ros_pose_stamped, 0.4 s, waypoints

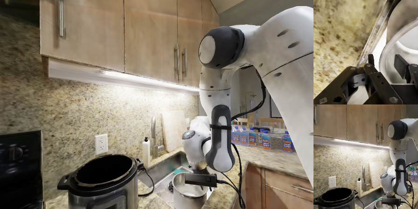R 348 -275 139, -7 -41 -91, 93 30 -20, 35. Camera 110 327 588, 71 -71 1, -71 -71 -2
pose: {position: {x: 0.3484, y: -0.2754, z: 0.1389}, orientation: {x: 0.561, y: 0.800, z: -0.191, w: 0.092}}
gripper: {position: 0.0345}

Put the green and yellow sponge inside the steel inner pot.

pose: {position: {x: 0.3588, y: -0.2791, z: 0.1770}, orientation: {x: 0.562, y: 0.815, z: -0.135, w: 0.046}}
gripper: {position: 0.0335}
